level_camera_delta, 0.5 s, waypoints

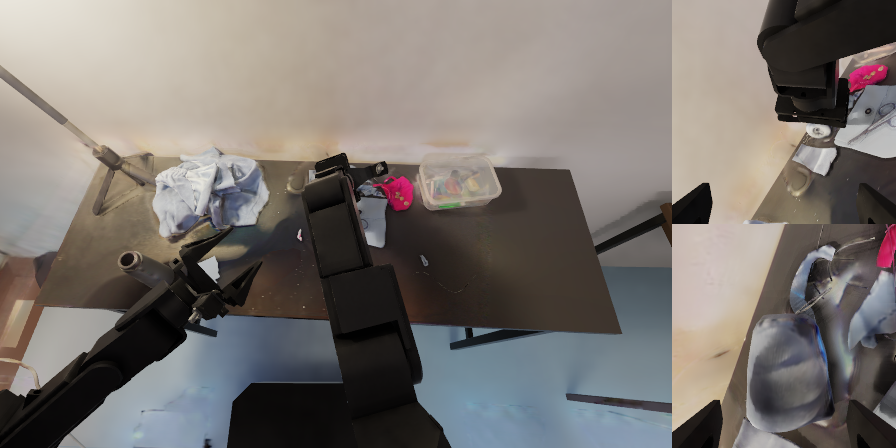R 2 613 406, 10 75 65, 32 59 -74, 60. L -160 471 177, 65 10 76, 51 68 -52, 71. Camera 659, -1 90 43, 100 2 0

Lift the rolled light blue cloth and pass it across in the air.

R498514507499500501501 L500500500500500500499
